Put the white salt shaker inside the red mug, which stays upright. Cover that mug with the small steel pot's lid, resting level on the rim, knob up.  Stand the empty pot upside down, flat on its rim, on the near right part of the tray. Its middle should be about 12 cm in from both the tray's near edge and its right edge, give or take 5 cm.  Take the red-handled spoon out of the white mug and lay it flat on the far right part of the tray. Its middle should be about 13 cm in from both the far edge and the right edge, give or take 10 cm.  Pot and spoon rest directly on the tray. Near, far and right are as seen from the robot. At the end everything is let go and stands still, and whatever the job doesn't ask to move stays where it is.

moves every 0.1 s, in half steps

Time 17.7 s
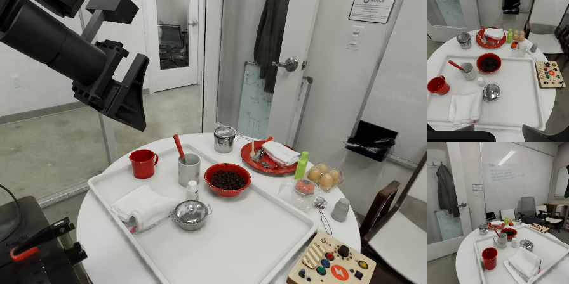C530 R470549350554564554572497431074

R507528519498496502480
R514554539498494502480
R526594563495488505490
R529632580490484509509
R532644587490482509500
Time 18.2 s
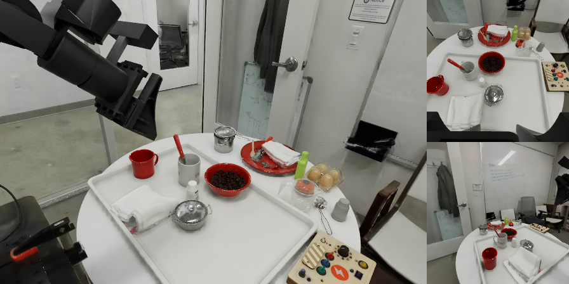C530 R474562359550567555575498434055

R531638591493480505500
R533624595498480502500
R534620597498480500500
R533622595498480500500
R533622595498480500500
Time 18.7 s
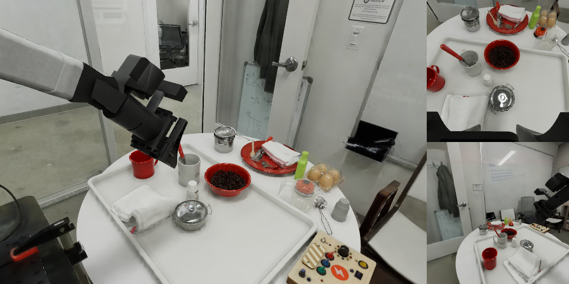C530 R480589375541573555581498442055

R538614600500480500500
R541606604502478498500
R537604602502478498500
R532608597500478500500
R521598579498482502500
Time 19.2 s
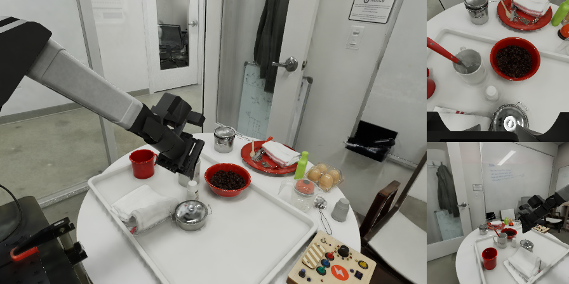C530 R488611394533574558587499451055

R516586564498484502500
R504556535498488502500
R499532518498490500500
R493520505498494500500
R493518503
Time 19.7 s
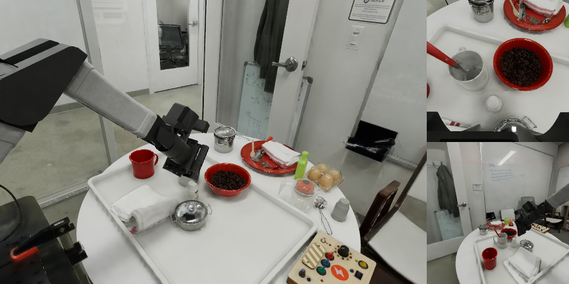C530 R490618400531574559589499455055

R492520501
R492520501
R492520499
R492518499
R494514497
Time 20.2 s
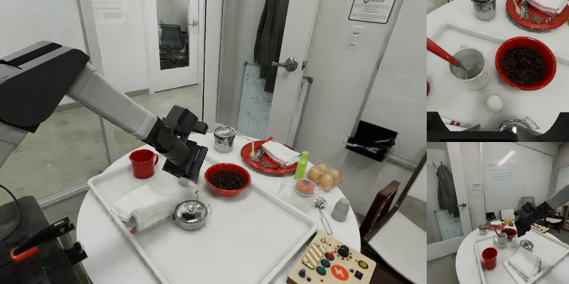C530 R489620400530575559590499456055

R498506498
hold
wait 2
R505522517500498500495
R510542534500498500495
R512558549
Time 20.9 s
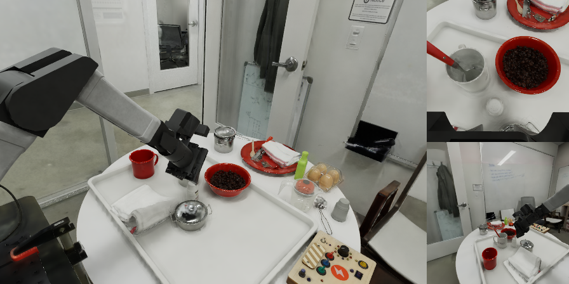C530 R490624403529575559590499457048

R510562550500496500500
R507544540
R511526532
R514512525
R514510523
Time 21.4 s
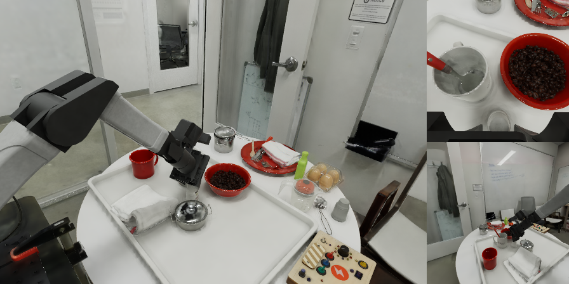C530 R492633410528575560591499459048

R510508514
R503508505
R498506500
hold
hold
hold
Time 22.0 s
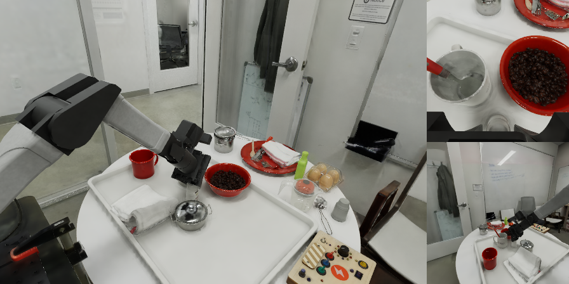C530 R493634412528575560591499459048

hold
hold
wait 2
R500502498500500500460
R500500498500500500460
R500500498500500502464
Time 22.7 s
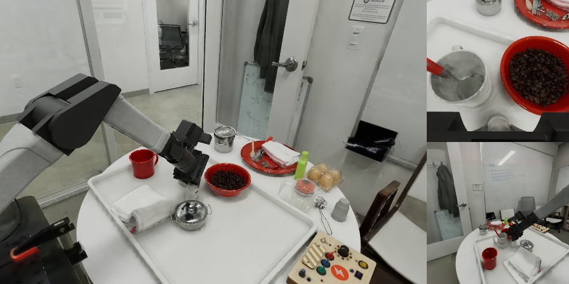C530 R492634412528574561591499459032

R500500498500500500468
R500500498500500500468
R500500498500500500468
R500470498504500499490
R500442498507500495490
R489410496509500495490
R480378499509498493490
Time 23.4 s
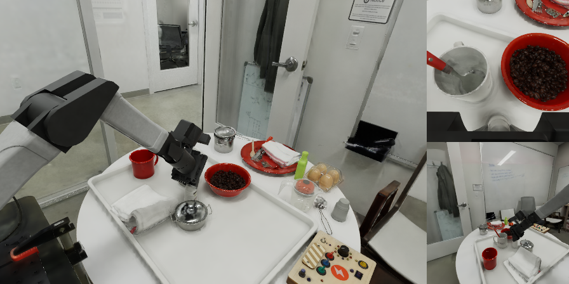C530 R491632410527575560591499459032

R455348504512496492490
R429334510512494492490
R399342509507490495490
R385362509502490498490
R376394511498488502490
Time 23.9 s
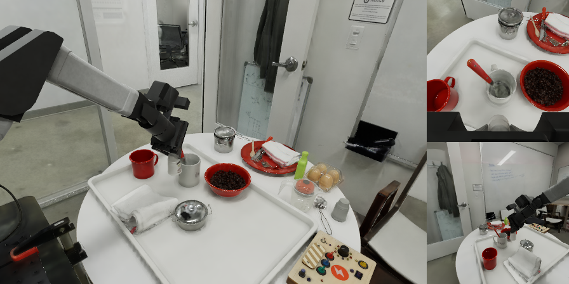C530 R475605414526571566594498466032

R372420513495490503490
R374460527493490505490
R375486542491490505490
R392514563493492503490
R411538580498494502490
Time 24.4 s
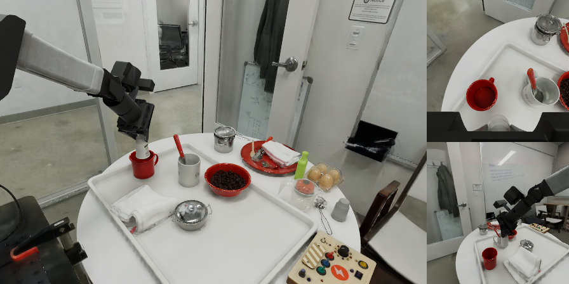C530 R449600425517573567597499477032

R440558567496498501490
R458564546493500503490
R484534522
R500502512
R509482508
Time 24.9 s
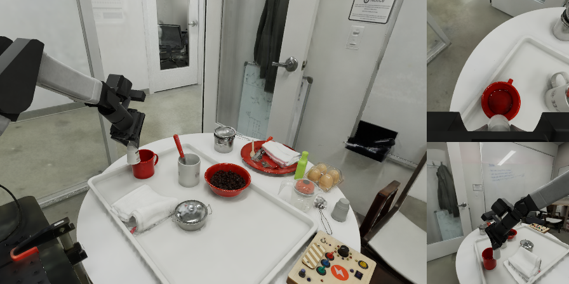C530 R440611432514576564598499480032

R511478508505504497490
R509482506
R507484505
R505484505
R504486503
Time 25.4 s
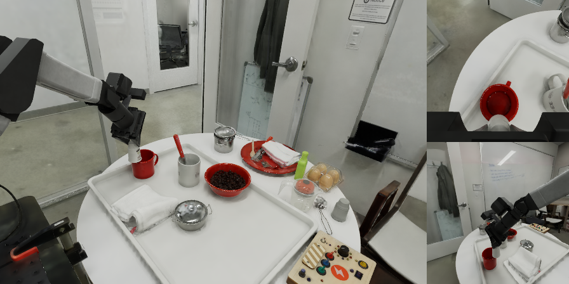C530 R441610433515575564598498479032

R502488502
R502490500
R502490500
R502492500
R502492500
R502492500
R502492500
R502492500
R502492500
R502492502
R502492500
R502492502
R500494502
R500496502
hold
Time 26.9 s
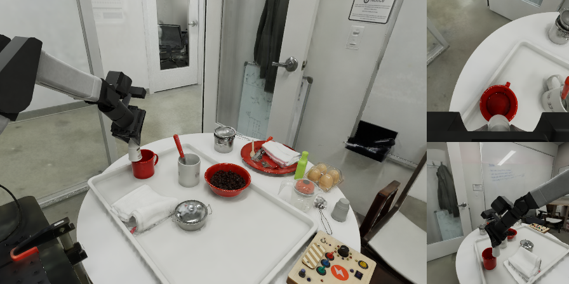C530 R441609433516575564598498478032

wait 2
R507500528
R515500555
R520526570
R516580551491500503490
R503646505479500507490
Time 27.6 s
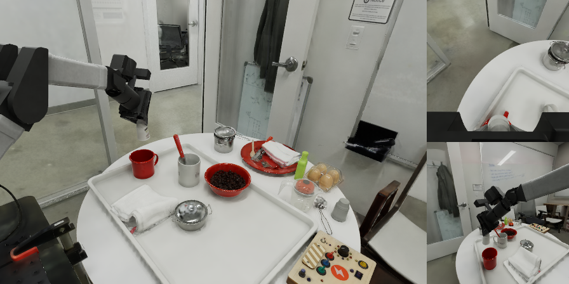C530 R445599448518566573597498478032

R496680475472500507490
R492678466475498506490
R492658476483498505490
R496630489489500502490
R497612493493500503490
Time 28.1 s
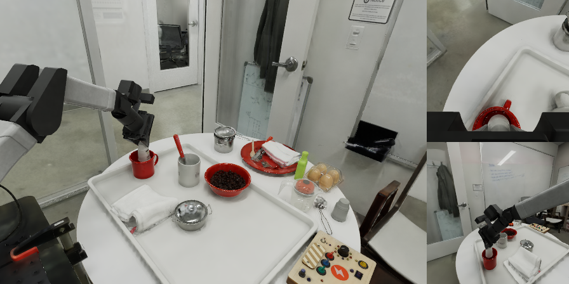C530 R445619445516573566597498478032

R497602493
R495598495
R495588491493498503490
R496578489493498503490
R496566489494500501490
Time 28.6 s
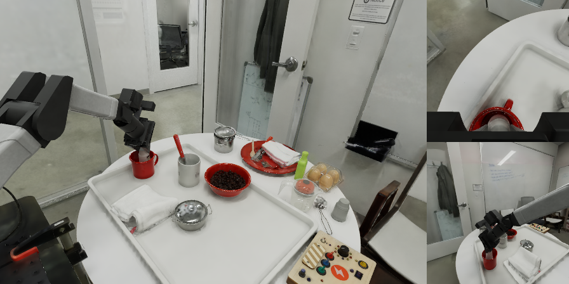C530 R445624446516573566597498478032

R497560491
R496560489494500501490
R494562487493498503490
R494558487491498503490
R494546485493498503490
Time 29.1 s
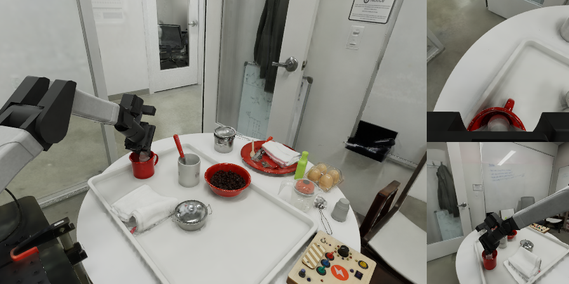C530 R445630446516574565597498478032

R496526489
R498504498
R499492506
R499492504
R500494502
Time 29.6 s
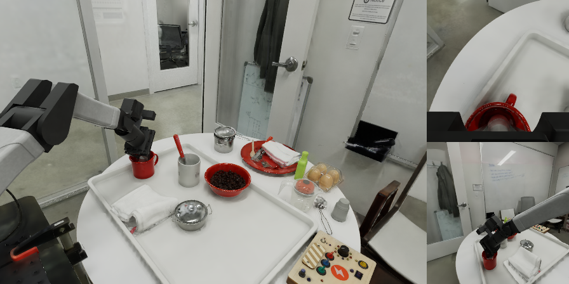C530 R444633444515575565598499478032

R502494502
R502494502
R502494500
R502494500
R502494500
R502494500
R500494502
R500496502
R500496502
R500496502
R500496502
R500496502
R500496502500500500514
R500496502500500500507
R500496502500500500507
R500496502
R500496502
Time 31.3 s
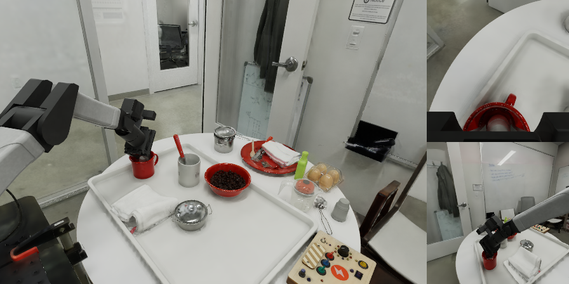C530 R444632445515575565598499478038

R500496502
hold
R499474506502500498500
R502452511507500497500
R503430517511500496500
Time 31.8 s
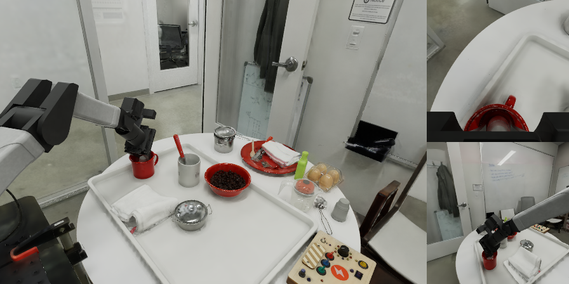C530 R444631445515574565598499478038

R504406525517500497500
R520402501517506497500
R533412473515510496500
R558446423509520497500
R581476392504526499500
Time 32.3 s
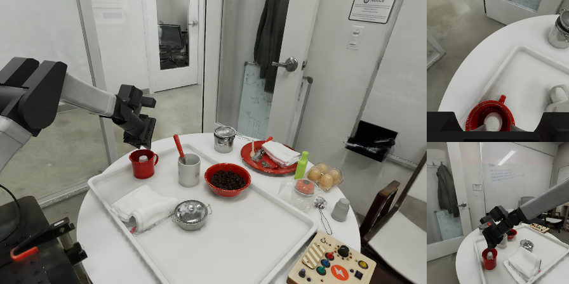C530 R448619439518571568597499475038

R595496372502532500500
R599496371502534498500
R596486374507534497500
R591478382509532495500
R588474385511530496500
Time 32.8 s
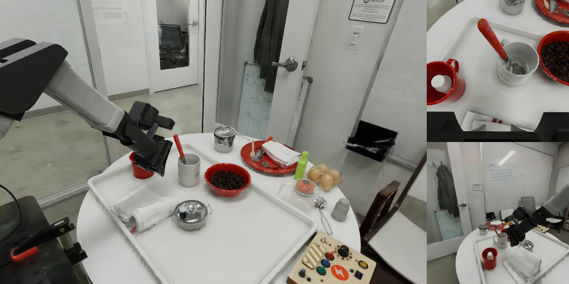C530 R466622408530576558589499455038

R588478385509530495500
R588484379507530495500
R584488376505528497500
R569490394503524496500
R557490416503518496500
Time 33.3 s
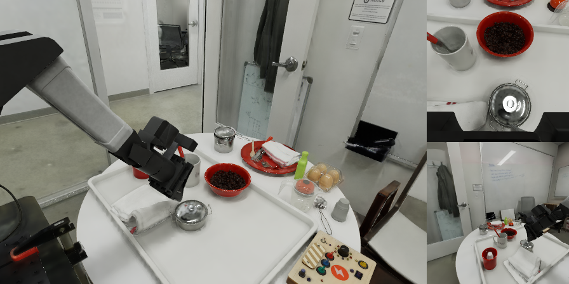C530 R484622381542576549577499436038

R530488456505508495500
R511488486505500495500
R498488502505496495500
R495488505505494495500
R493490503503496494500
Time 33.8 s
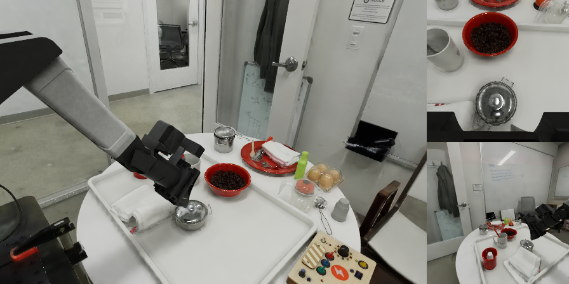C530 R487621377544576548574499433038

R493490503503496496500
R495492503
R497494506
R495498503
R496502499
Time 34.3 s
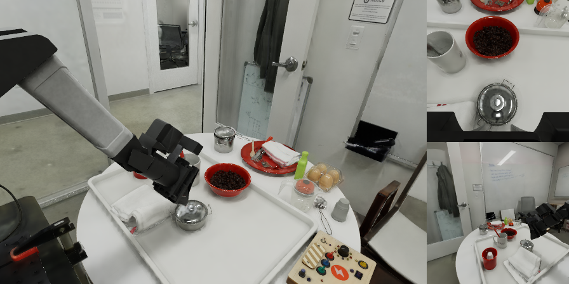C530 R487620378545574550575499434038

R496502499
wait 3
R514518515
R525534531
R539550547
R544570552
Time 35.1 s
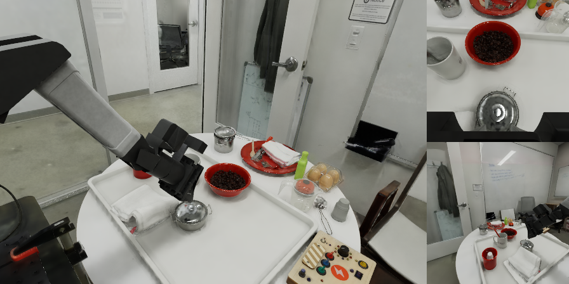C530 R491622383545573551576499435038

R532574540
R524570528
R510558514495500503500
R503550505495500503500
R500538500495500503500
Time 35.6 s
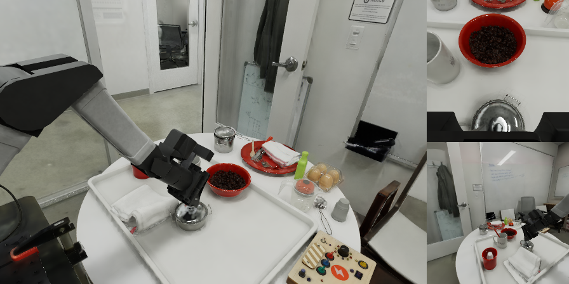C530 R494631387544574550576499435038

R502532500
R502528500
R502528500
R502528500
R502528500
R500524498
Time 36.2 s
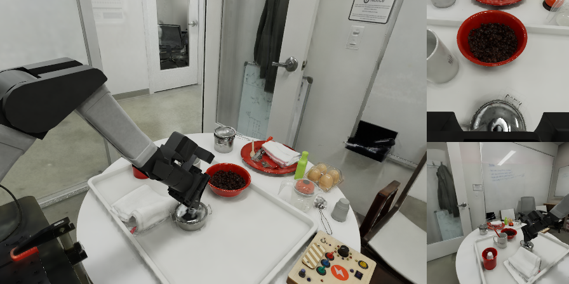C530 R494633387544575549576499435038

R500516498
R502504500
R504498503
R502496502
hold
